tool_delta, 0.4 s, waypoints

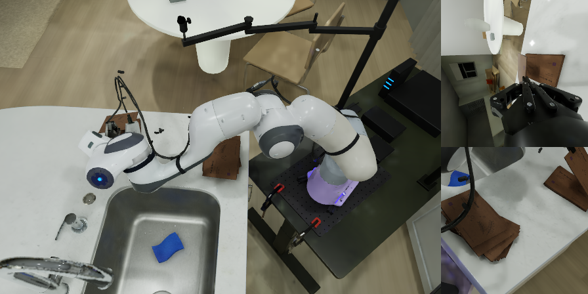R -363 896 649, -17 53 83, 10 85 -52, 2. Camera 1039, 0 84 55, 100 -1 0

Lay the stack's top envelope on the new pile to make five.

R492556531504500500498
